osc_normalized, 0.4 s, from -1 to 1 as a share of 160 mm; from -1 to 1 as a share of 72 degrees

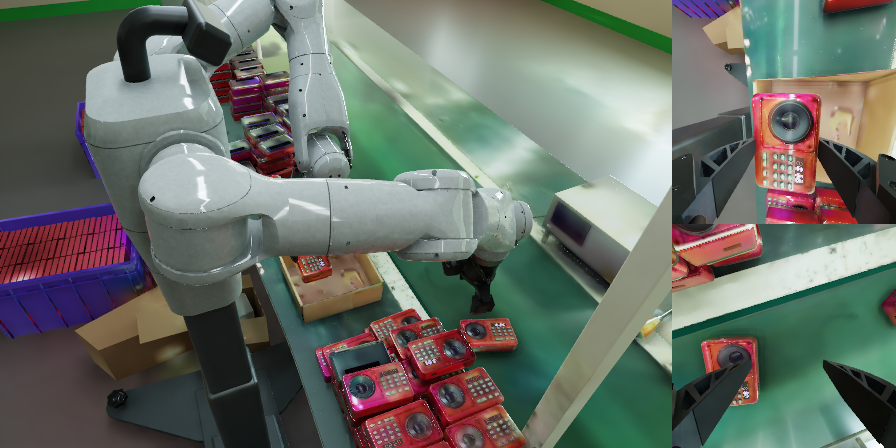R 533 -119 69, 5 14 -99, 30 94 14, 89. L 219 77 118, -15 0 -99, 99 0 -15, 73. Camera -1 -632 878, 28 69 -67, 93 -37 0

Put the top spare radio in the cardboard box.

[0.000, 0.000, 0.000, 0.000, 0.000, 0.000, -0.99, -0.013, -0.021, -0.095, 0.000, 0.000, 0.000, 0.27]
